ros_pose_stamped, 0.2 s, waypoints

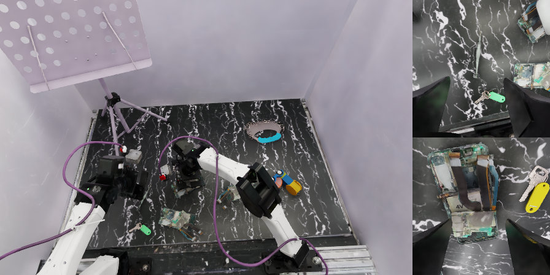R 329 59 38, -2 38 -92, 97 24 8, 73. L 252 254 161, 56 -14 -82, -29 -96 -4, 76. Camera -93 -18 974, 56 0 -83, -4 -100 -3
right_pose: {position: {x: 0.3285, y: 0.0588, z: 0.0377}, orientation: {x: -0.597, y: -0.778, z: -0.148, w: 0.127}}
right_gripper: {position: 0.0731}
left_pose: {position: {x: 0.2525, y: 0.2542, z: 0.1614}, orientation: {x: 0.942, y: -0.143, z: 0.302, w: 0.027}}
left_gripper: {position: 0.0764}

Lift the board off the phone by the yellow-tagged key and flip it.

right_pose: {position: {x: 0.3257, y: 0.0552, z: 0.0188}, orientation: {x: -0.605, y: -0.775, z: -0.125, w: 0.130}}
right_gripper: {position: 0.0722}
left_pose: {position: {x: 0.2515, y: 0.2552, z: 0.1595}, orientation: {x: 0.943, y: -0.144, z: 0.298, w: 0.025}}
left_gripper: {position: 0.0765}
